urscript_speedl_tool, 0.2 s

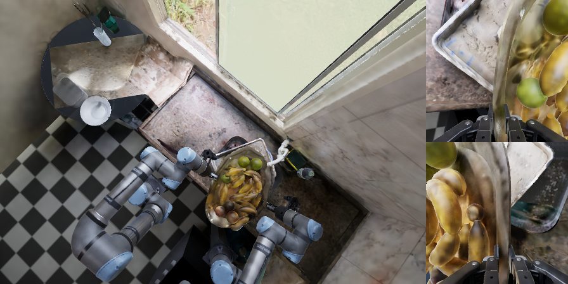R 282 1173 -188, -49 84 24, 75 54 -38, 17. L 7 1173 -47, 42 83 -35, 77 -54 -34, 18. Camera 1382, 0 99 13, 100 0 0

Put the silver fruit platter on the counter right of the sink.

speedl(in_tool([-0.019, 0.156, -0.077, -0.01, -0.13, -0.18]), a=5) # right
rq_move(254) # right
speedl(in_tool([-0.078, 0.131, 0.120, -0.01, 0.11, -0.18]), a=5) # left
rq_move(255) # left
